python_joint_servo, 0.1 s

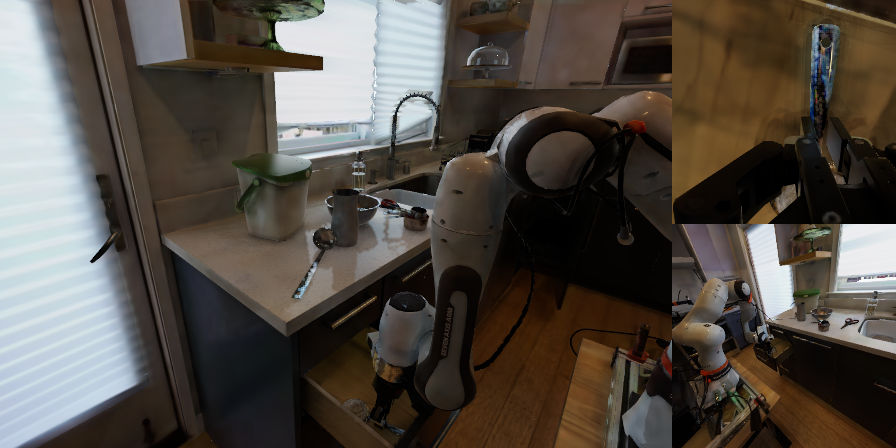R joints 23 49 -2 -130 -2 186 11, 453 180 -289, 9 2 -100, -22 98 0, 16. Camera 173 661 417, 62 -69 -36, -74 -67 1
arm.servo_j([0.407, 0.857, -0.029, -2.276, -0.032, 3.243, 0.193])
arm.gripper.move(0.016)

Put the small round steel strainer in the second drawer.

arm.servo_j([0.416, 0.858, -0.036, -2.275, -0.029, 3.244, 0.195])
arm.gripper.move(0.000)
